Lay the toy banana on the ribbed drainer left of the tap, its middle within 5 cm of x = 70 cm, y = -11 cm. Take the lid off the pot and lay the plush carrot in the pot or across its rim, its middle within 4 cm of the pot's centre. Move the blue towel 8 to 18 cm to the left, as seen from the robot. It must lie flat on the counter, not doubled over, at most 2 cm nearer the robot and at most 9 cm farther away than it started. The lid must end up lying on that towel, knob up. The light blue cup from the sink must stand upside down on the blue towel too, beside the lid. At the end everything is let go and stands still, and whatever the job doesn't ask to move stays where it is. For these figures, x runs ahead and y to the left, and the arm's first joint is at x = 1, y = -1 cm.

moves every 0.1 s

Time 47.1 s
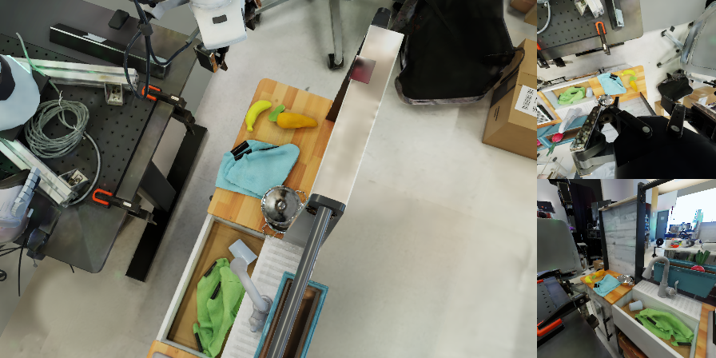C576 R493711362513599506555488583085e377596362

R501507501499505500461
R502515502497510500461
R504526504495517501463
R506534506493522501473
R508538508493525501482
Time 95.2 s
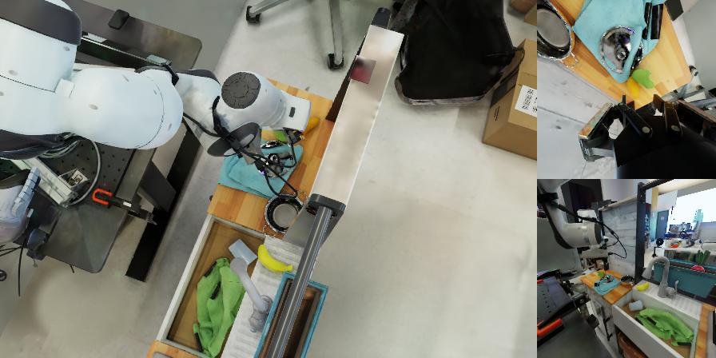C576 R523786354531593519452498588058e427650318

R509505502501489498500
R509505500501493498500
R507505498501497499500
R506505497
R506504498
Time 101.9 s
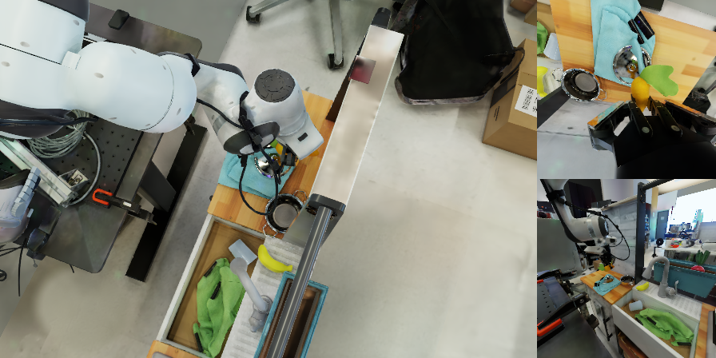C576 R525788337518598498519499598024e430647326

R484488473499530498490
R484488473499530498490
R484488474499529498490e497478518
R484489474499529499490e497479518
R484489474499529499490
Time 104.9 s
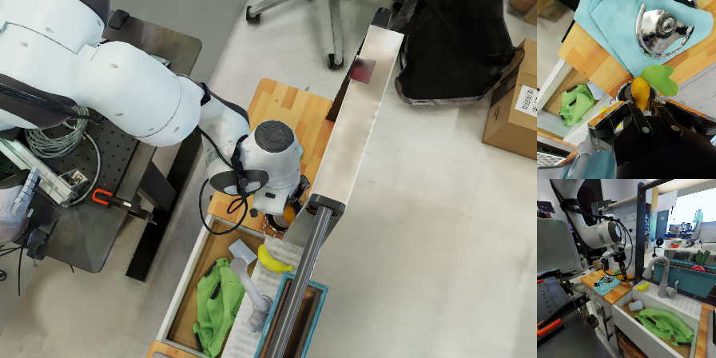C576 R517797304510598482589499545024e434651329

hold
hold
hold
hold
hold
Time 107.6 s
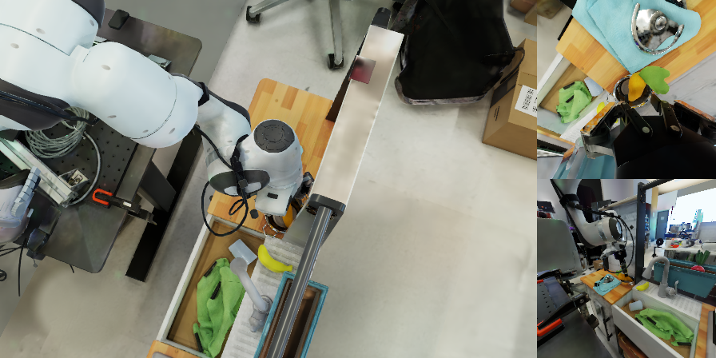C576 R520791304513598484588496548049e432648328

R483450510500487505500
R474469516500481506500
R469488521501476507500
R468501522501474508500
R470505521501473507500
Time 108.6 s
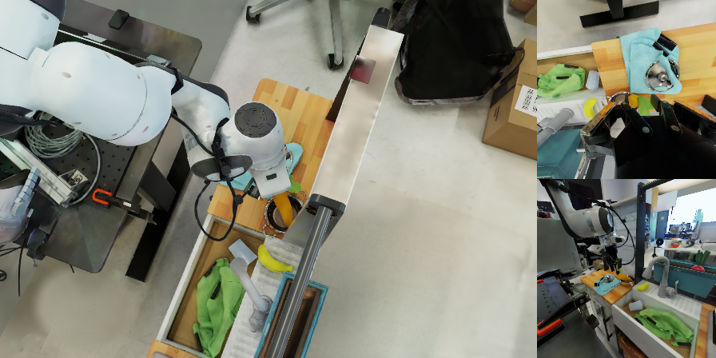C576 R508786318509599495544501590049e424638322

R477503518501472505500
R476504518501473505500
R476505517501473505500
R476506517500473506500
R476508517500473506500e498499498
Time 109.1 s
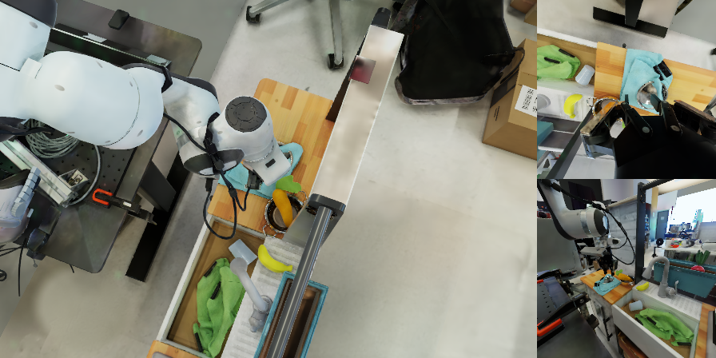C576 R502788325506600500510499600049e422638320

R477510517500474506500
R480519516500481505500
R483525514500488504500
R487526510499493503500
R491527507499496502500
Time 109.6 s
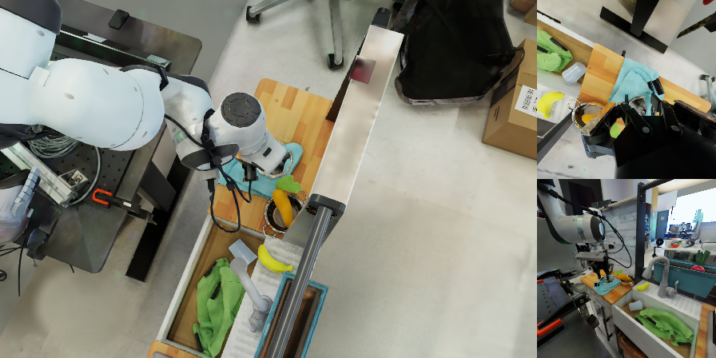C576 R496794332501600503489497599049e423641319

R496524503
R500522500
R503518497
R504516496497501500500
R504515495497501500500
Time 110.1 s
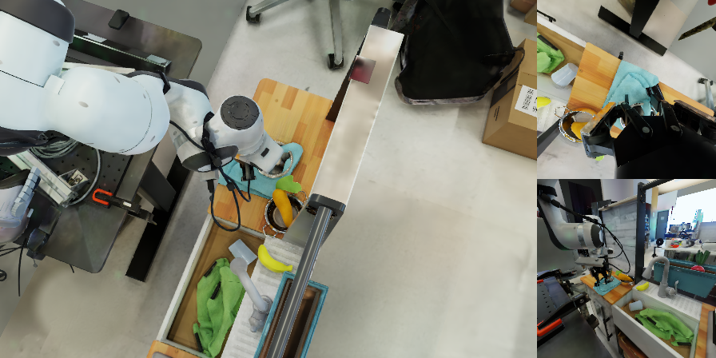C576 R494800334500600504487496599049e426645318

R504514495497501499500
R503515495497501499500
R503515495497501499500
R503513496497502500500
R503510496497502500500
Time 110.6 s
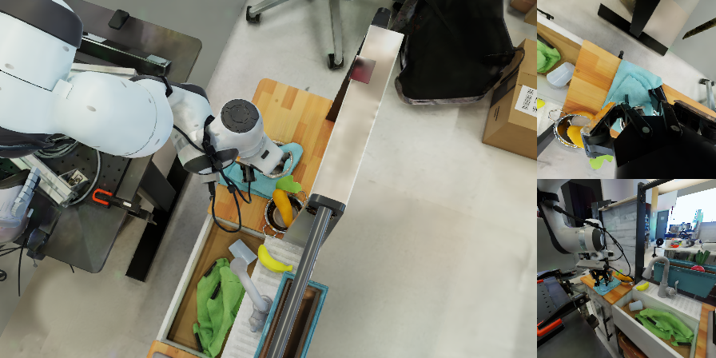C576 R494804334501600504487496599049e427648319

R504507496497502500500
R503505495496502500500
R503504495496502500500
R502504495496502500500
R501504496497501500500
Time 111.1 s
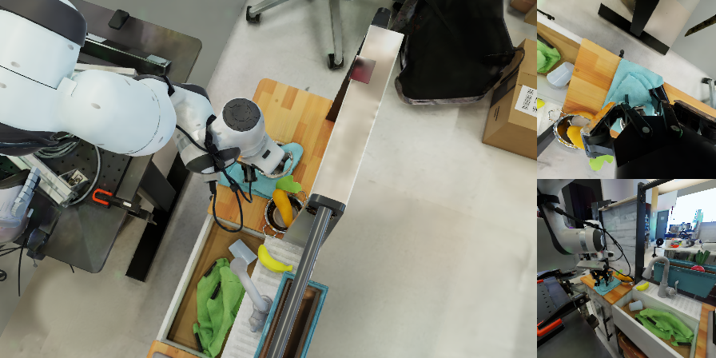C576 R495805333501600502488498599049e428649320

R501503496
R500502496
R499502497
R499502497
R499502497
R499502497
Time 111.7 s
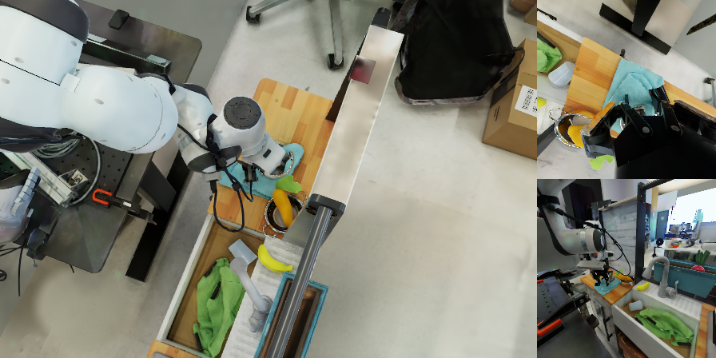C576 R496805333501600501488499599049e429649321

R498502498
R498502498
R498502498
R500502503
R502501507
R505502516
R509501525
R511502532
R512502536
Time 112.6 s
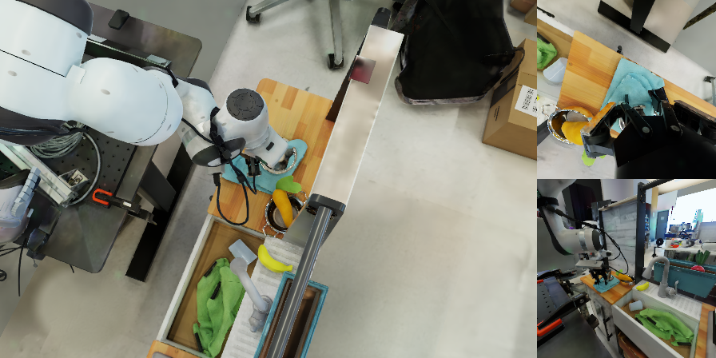C576 R498805338502600501488500599049e430649324

R512504536
R511506534
R510506533
R509506533
R509506534
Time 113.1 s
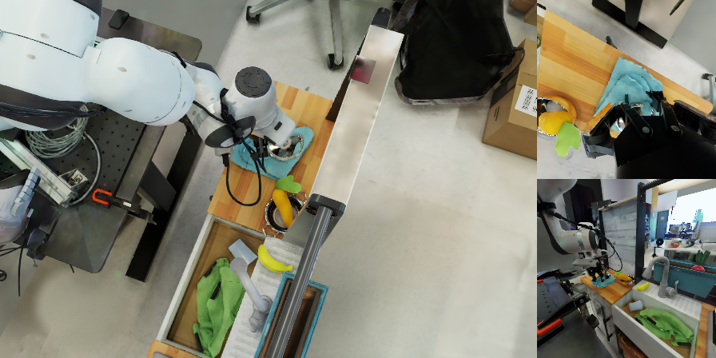C576 R503805348503600500487500599049e434650329

R508505534501501503500
R506505528502501503500
R504505526502502503500
R503505523502502503500
R502505522502502503500
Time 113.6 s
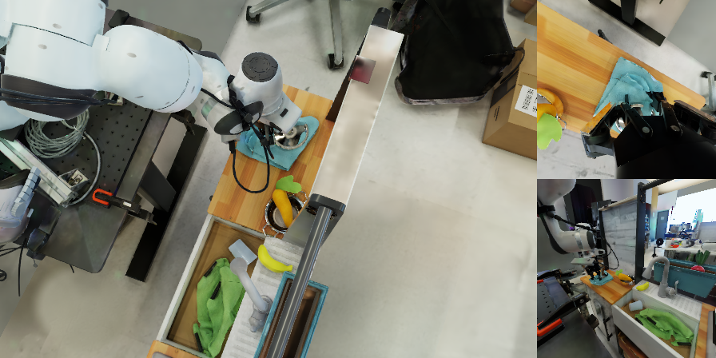C576 R507805355504600499487501599049e436652334

R501504522502502503500
R500504521502501503500
R500504520502501504500
R499504520502501504500
R499504520502502504500
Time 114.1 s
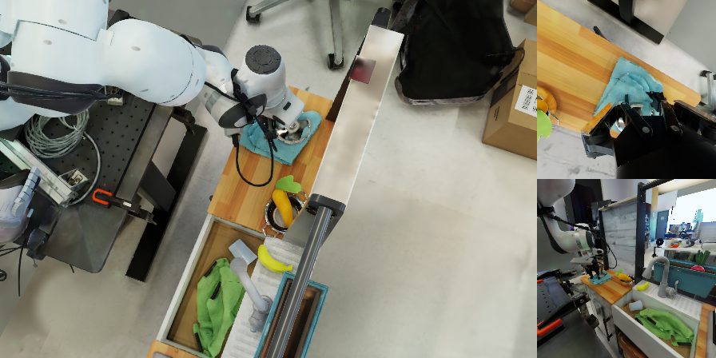C576 R508805359504600499487501599049e437653336

R499504518502502503500
R497504515502502503500
R496504513502501503500
R496504511502501504500
R496504510502501504500
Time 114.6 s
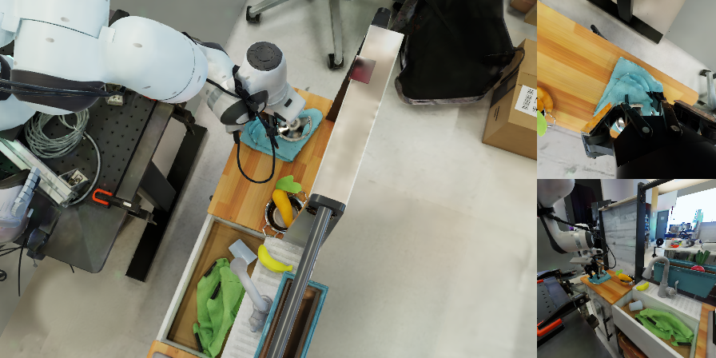C576 R509805361504600499487501599049e437653336

R500500500500500500500
hold
hold
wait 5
R500485501500500500506
R500469501500500500506
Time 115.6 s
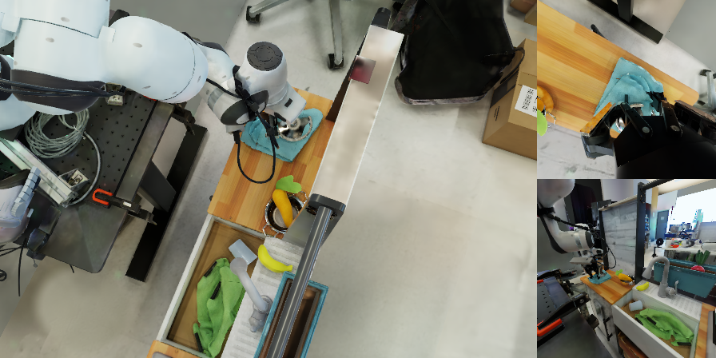C576 R509805361504600499487502599050e437653336

R494455488501504500505
R486443476503508500500
R477451464504512500500
R470463456505514500500
R466476456506514500500
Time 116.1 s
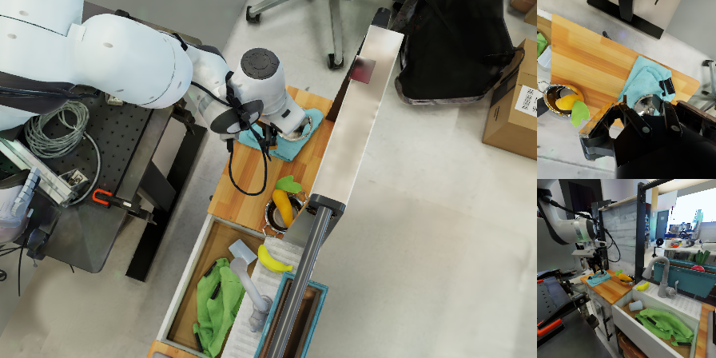C576 R509793348507600499498501600055e431643331

R471485473506511500500
R473489475506511500500
R475489474506512499500
R475488468506514498500
R479487474505511499500
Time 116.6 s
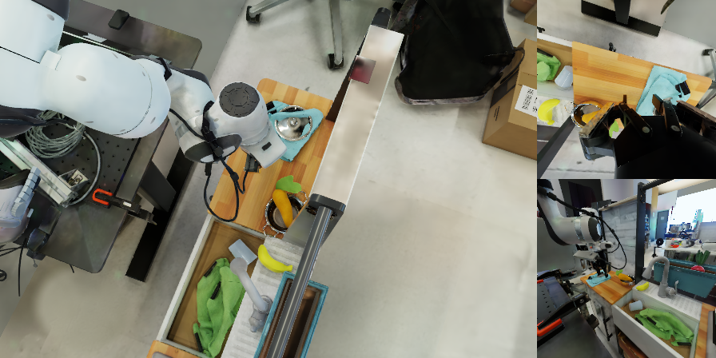C576 R501792335510599504513495599055e425640322

R478487471505511499500
R478486469505512499500
R477486465506513498500
R481487474505510499500
R480487472505510498500
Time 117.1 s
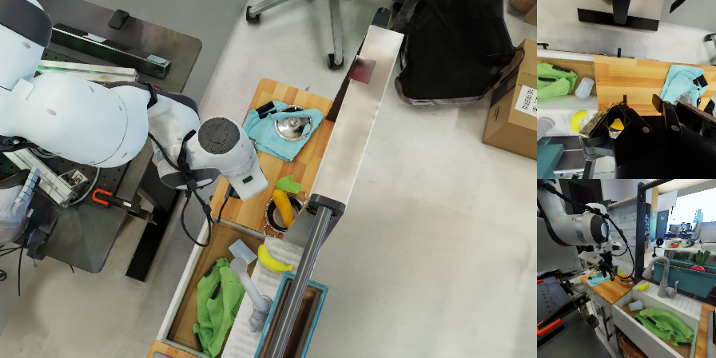C576 R496792321513599506528490596055e419639315

R480487472506511498500
R479487468506512498500
R482487476505509498500e477489485
R482488474506509498500
R481488473506510498500
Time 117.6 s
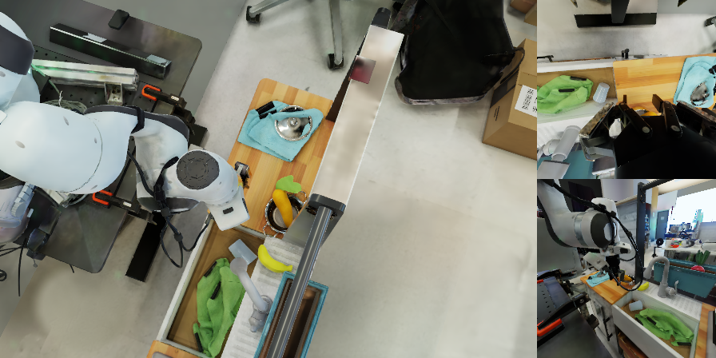C576 R490791307517598508541485590055e413639308

R480488469506511498500
R484489477505508498500
R486497476506510497500
R488505477507512496500
R489512475508514496500
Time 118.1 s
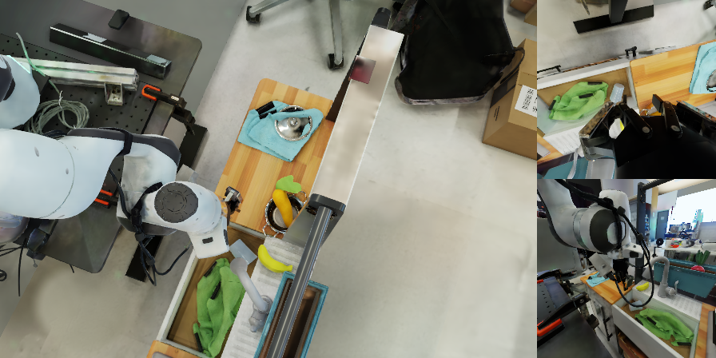C576 R484791294520598509555481582055e406640301

R492522475508515495500
R497527476508514495500
R501528480507512495500
R504526483506511496500
R506517489505507496500
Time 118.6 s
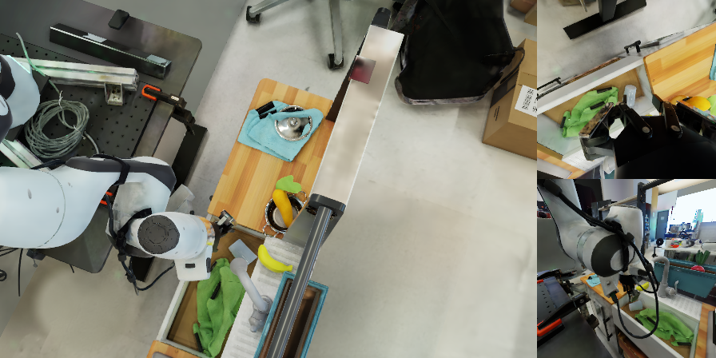C576 R480801286525596512567474570055e402649294

R506513490504506497500
R506510491504505497500
R505508492503505497500
R505507493503505497500e495512493
R504506494503504497500
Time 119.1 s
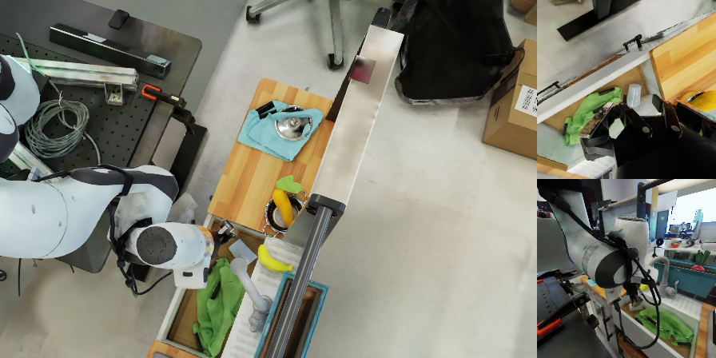C576 R481806282528595512571471565055e401654291

R504506494503504498500
R503505493503503498500
R503505493503503498500
R503503495502502498500
R503501497502501498500
